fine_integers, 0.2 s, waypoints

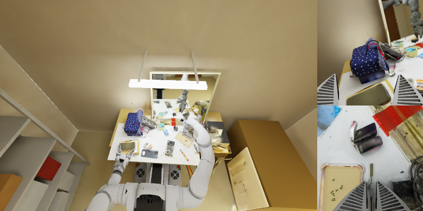R 644 -268 16, 11 11 -99, 82 -57 3, 18. L 370 251 226, 94 -2 -34, -13 -95 -29, 119. Camera -96 -50 1313, 65 4 -76, 5 -100 -1
64425,-26762,1639,-27398,-14276,-2356,1800,37046,25124,22644,-24103,4062,-16971,11871

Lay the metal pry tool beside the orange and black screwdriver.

64510,-26838,1448,-27418,-14338,-2388,1737,37046,25124,22644,-24103,4062,-16971,11871
